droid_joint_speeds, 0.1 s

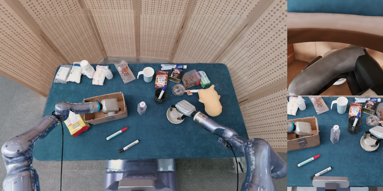R joints 44 -81 -7 -57 -104 52 36, 412 -223 58, -32 45 -83, 79 62 3, 58, tips -15 90 125, -31 140 144, -34 76 91, -46 74 79, -60 76 58. L joints -52 -86 -26 -44 3 -46 125, 422 202 45, -20 18 -96, 27 -93 -23, 47, tips 3 91 121, 20 138 140, 25 79 87, 42 76 78, 55 78 64. Camera 224 -10 866, 36 0 -93, 3 -100 1

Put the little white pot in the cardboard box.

[0.00, 0.00, 0.00, 0.00, 0.00, 0.00, 0.00, 0.82, 0.000, 0.000, 0.000, 0.000, 0.000, 0.000, 0.000, 0.000, 0.000, 0.000, 0.000, 0.000, 0.000, 0.000, 0.000, 0.02, 0.00, 0.00, 0.00, 0.00, -0.01, 0.01, 0.98, 0.000, 0.000, 0.000, 0.000, 0.000, 0.000, 0.000, 0.000, 0.000, 0.000, 0.000, 0.000, 0.000, 0.000, 0.000]
